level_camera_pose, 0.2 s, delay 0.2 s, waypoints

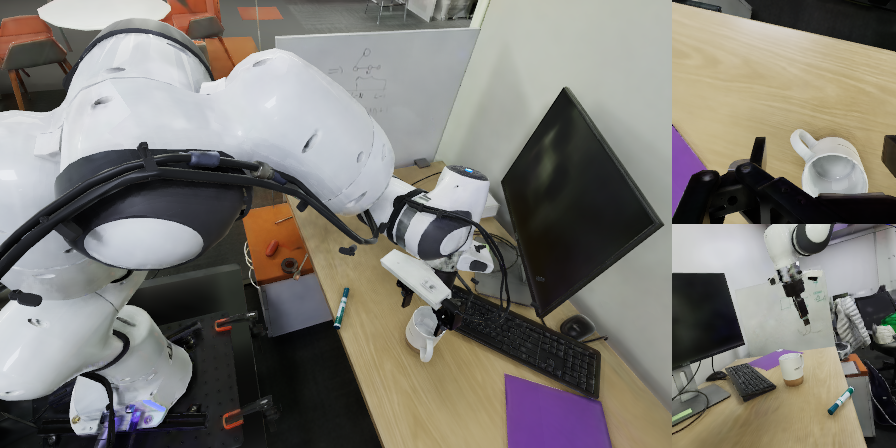R 232 654 334, -2 96 -28, -56 22 80, 88. Camera 892, 6 74 68, 100 -8 0
R558664333498596472444522580088

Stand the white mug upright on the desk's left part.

R568682355500600497443502582088
